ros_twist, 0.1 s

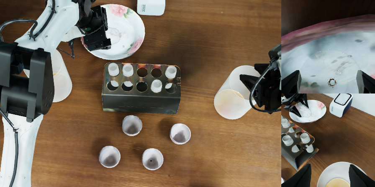R 319 -273 229, 67 55 -49, 62 -79 -4, 44. L 525 80 40, 20 -34 -92, 97 19 14, 66. Camera 4 3 856, 38 -4 -92, 1 -100 4

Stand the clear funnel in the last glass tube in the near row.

right_twist: {linear: {x: 0.000, y: 0.000, z: 0.000}, angular: {x: 0.00, y: 0.00, z: 0.00}}
right_gripper: {position: 0.045}
left_twist: {linear: {x: 0.043, y: -0.019, z: 0.139}, angular: {x: -0.01, y: -0.37, z: -0.21}}
left_gripper: {position: 0.062}
